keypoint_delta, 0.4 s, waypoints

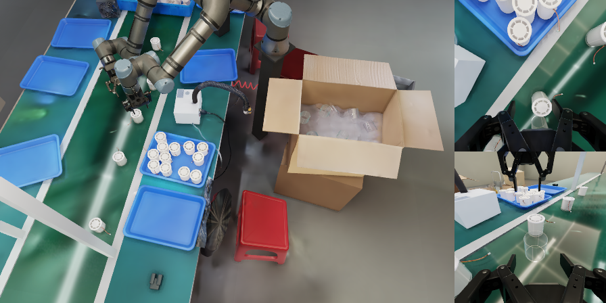R -559 1406 1097, 45 49 -75, -86 0 -52, 81. L -440 1332 942, 0 100 0, -87 0 -50, 70. Camera 1466, 0 88 47, 100 0 0

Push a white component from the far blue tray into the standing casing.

R527530457503500503495500499 L594520391494501500504500501
